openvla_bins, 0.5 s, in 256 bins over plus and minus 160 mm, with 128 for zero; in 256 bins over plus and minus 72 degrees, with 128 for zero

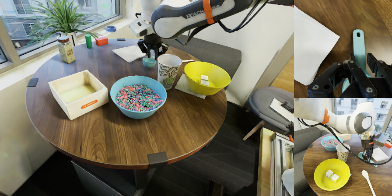R 27 -190 765, 2 50 87, 95 26 -17, 30. Camera 391, 9 -74 -67

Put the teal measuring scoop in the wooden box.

128 128 128 128 128 127 1
